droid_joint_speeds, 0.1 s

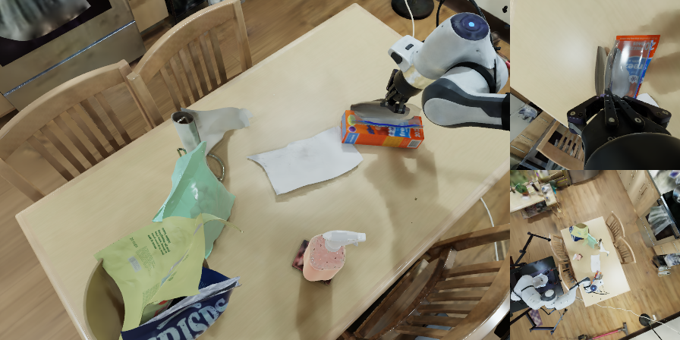R joints -47 71 38 -69 -49 140 -47, 749 -283 93, 23 -4 -97, -69 70 -19, 0. Camera 499 395 918, 35 -29 -89, -64 -77 0

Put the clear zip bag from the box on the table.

[-0.08, -0.18, 0.11, -0.08, 0.06, -0.14, -0.04, 1.00]
